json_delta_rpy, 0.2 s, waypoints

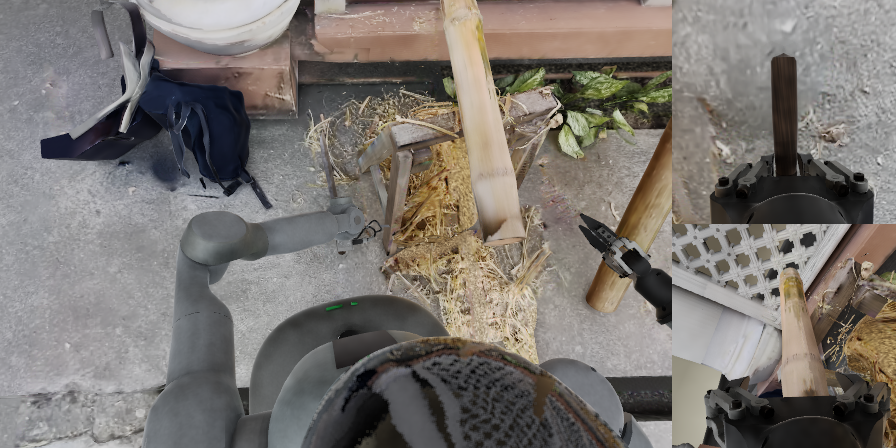R 244 -418 600, 88 39 -26, -4 -50 -87, 95. L 465 -23 63, 28 -1 -96, 3 100 0, 25. Camera 126 36 1263, 26 -4 -96, -16 -99 0

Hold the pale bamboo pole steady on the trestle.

{"right": {"position": {"x": 0.0, "y": 0.0, "z": -0.2}, "rotation": {"roll": -0.1, "pitch": 0.1, "yaw": 0.1}, "grip": 1.00}, "left": {"position": {"x": 0.4, "y": 0.4, "z": -30.8}, "rotation": {"roll": 0.2, "pitch": 0.0, "yaw": -0.2}, "grip": 0.00}}
